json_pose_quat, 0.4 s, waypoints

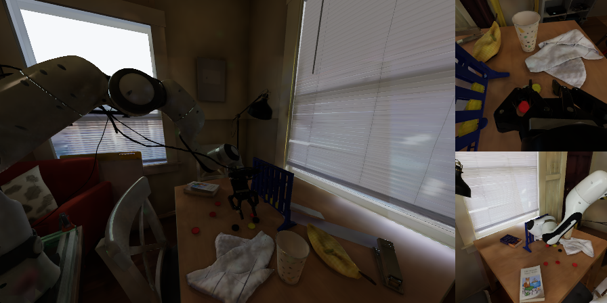R 599 -233 55, -33 -65 -69, -87 49 -4, 56. Camera 196 -511 453, 69 69 -24, 71 -71 0
{"arm": {"position": [0.599, -0.233, 0.055], "rotation": [0.330, 0.457, -0.797, 0.215], "gripper": 0.056}}

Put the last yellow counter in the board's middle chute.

{"arm": {"position": [0.611, -0.240, 0.028], "rotation": [0.362, 0.472, -0.773, 0.222]}}
